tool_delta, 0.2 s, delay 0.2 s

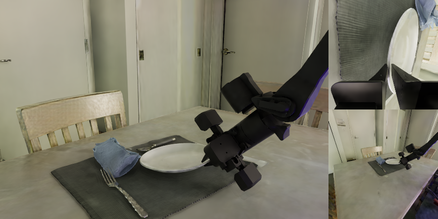R 103 274 589, -52 70 49, -52 -72 46, 5. Camera 320, 0 24 97, 100 0 0

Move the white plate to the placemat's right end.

R492513487484498502495
